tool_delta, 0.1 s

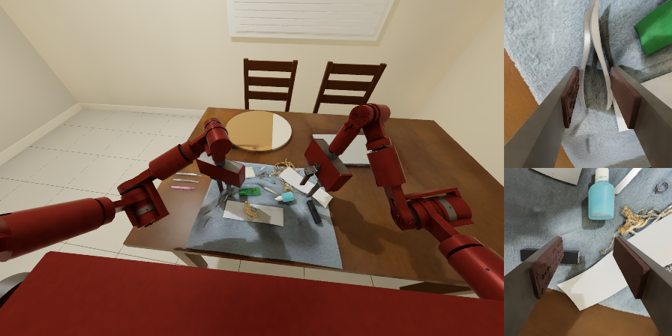R 203 526 362, -22 97 -5, -23 0 97, 48. L -105 576 384, -1 100 -1, 91 0 -41, 29. Base. Head 6 49. Camera 616, 0 75 66, 100 0 0

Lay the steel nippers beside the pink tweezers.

R506502505500500500499 L488474479500500521471 B500500499 E500500
